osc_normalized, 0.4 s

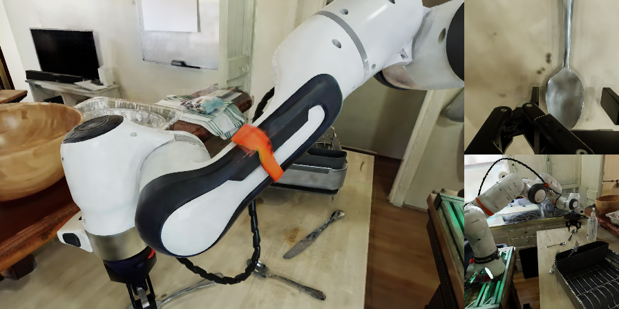R 629 396 19, -5 -4 -100, -82 57 2, 65. Camera 384 605 480, 36 -81 -46, -91 -42 3

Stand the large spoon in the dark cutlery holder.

[0.003, 0.000, 0.003, 0.008, -0.005, -0.003, 0.43]
